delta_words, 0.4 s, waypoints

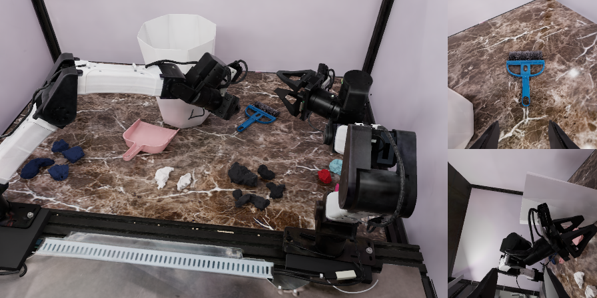R 135 498 749, -78 -6 62, 3 99 14, 49. L 15 646 858, 49 65 58, 75 2 -66, 50. Camera 767, 0 69 72, 100 0 0

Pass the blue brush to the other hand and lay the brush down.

R open 1 L right 2 up 2 away 1 tipaway 1 tipright 1 close 1
